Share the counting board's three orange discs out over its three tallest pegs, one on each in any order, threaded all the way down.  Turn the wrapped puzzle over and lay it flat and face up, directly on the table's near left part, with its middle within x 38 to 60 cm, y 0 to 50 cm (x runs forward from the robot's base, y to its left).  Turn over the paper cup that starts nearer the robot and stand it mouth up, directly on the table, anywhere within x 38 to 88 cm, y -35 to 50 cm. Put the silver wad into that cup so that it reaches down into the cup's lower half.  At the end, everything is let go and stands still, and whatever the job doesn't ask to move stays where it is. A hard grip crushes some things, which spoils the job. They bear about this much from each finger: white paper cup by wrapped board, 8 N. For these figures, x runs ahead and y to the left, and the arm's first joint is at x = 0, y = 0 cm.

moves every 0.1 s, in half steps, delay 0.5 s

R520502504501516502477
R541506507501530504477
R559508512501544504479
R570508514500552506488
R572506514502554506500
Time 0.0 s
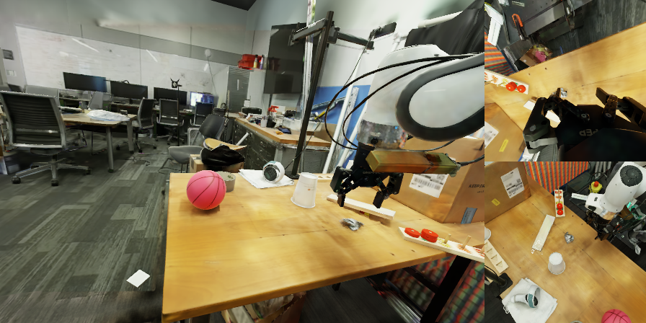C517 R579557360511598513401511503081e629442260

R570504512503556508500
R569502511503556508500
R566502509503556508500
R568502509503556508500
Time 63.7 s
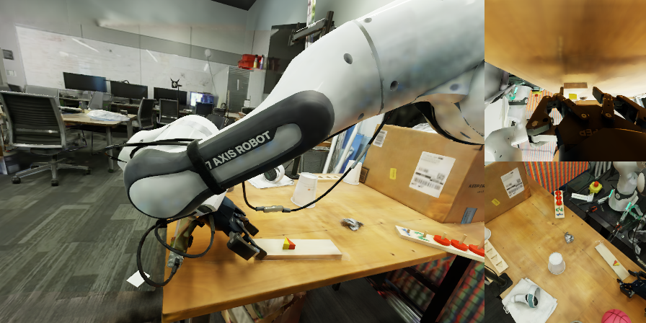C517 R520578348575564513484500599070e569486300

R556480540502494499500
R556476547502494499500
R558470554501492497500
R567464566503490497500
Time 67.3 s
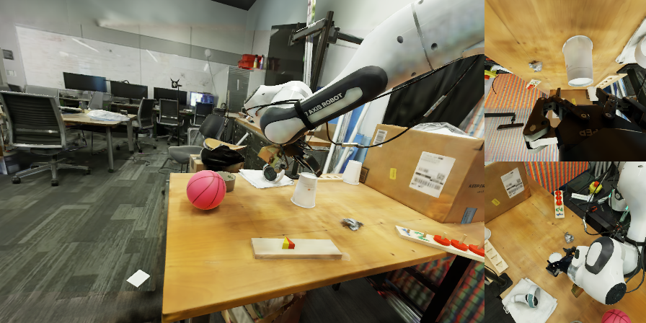C517 R569554414573565520473501596081e592470313

R503500509
R502502506
hold
hold
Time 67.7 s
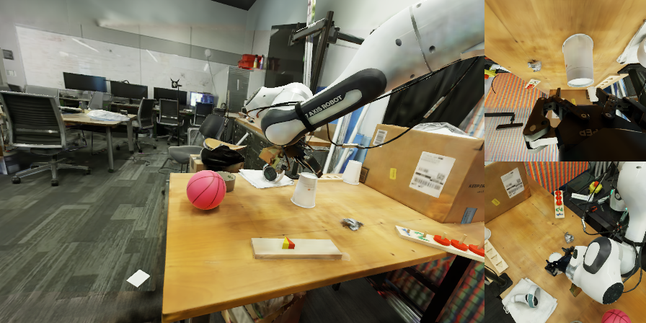C517 R570554415574565520472501596081e592471314

hold
hold
hold
R499520498
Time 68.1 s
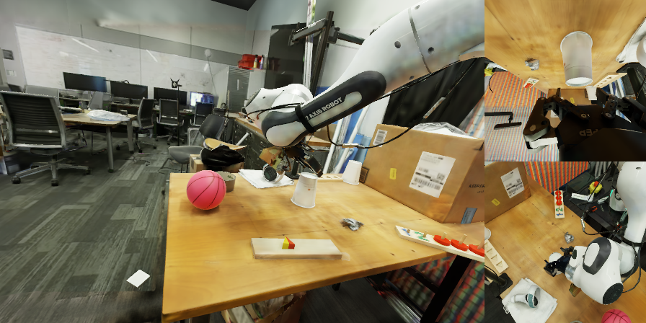C517 R571554416574563522471501596081e592471314

R501538497
R501542497
R503546497
R503542495
R503534495
R504522494505502503488
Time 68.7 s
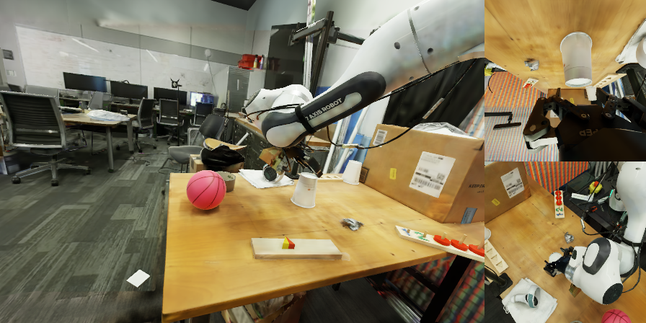C517 R570555416574564522471501596081e592472315

R504512492505502503488
R504506492505502503489
R505502490
R505502490
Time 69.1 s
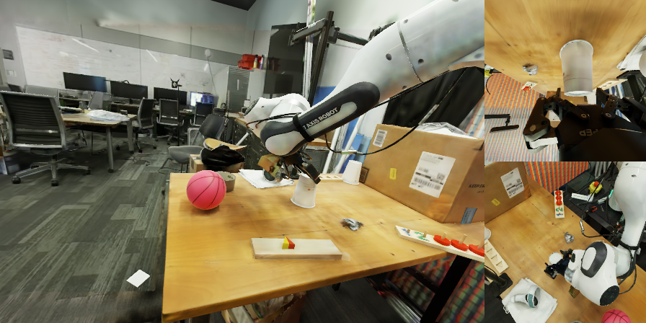C517 R570562417574564522470503595081e591473316

R507500489
R506498492
R504494492
R503492495
